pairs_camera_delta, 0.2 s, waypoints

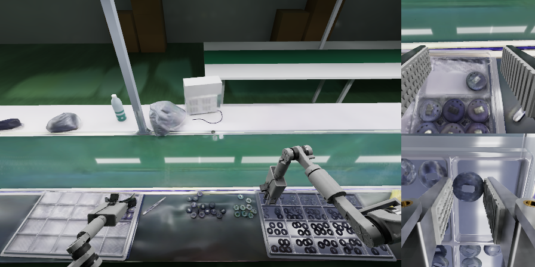R 314 314 902, 1 73 68, 1 -68 73, 26. L -332 280 846, 3 -8 100, 100 1 -3, 59. Base. Camera 875, 0 -74 -68

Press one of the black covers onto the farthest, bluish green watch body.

R: position x=+0 y=+3 z=-3 grip=+1 | L: position x=+0 y=+0 z=+0 rotation rx=+0.1 ry=+0.0 rz=+0.0 grip=+2 | base forward=+0 left=+0 turn_left=+0.0
